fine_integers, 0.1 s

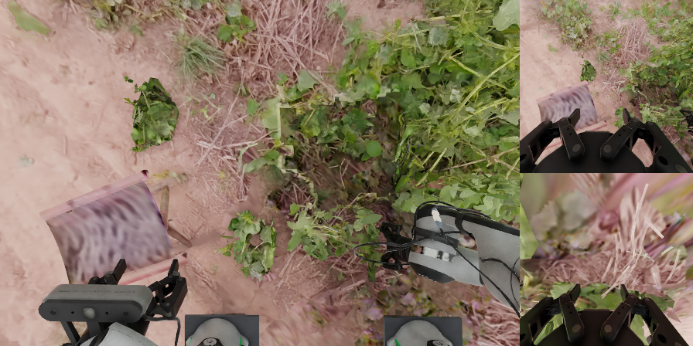R 277 -221 24, 1 40 -91, -100 1 -1, 84. L 344 353 532, 47 1 -88, -1 -100 -1, 89. Camera 487 145 1055, 3 3 -100, -1 -100 -3
27655,-22135,2361,-19835,19955,4122,8450,34420,35271,53204,-30396,249,-7541,8932

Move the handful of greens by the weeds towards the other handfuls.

27399,-18076,2646,-19710,19644,4849,8427,34420,35272,53206,-30395,251,-7541,8934
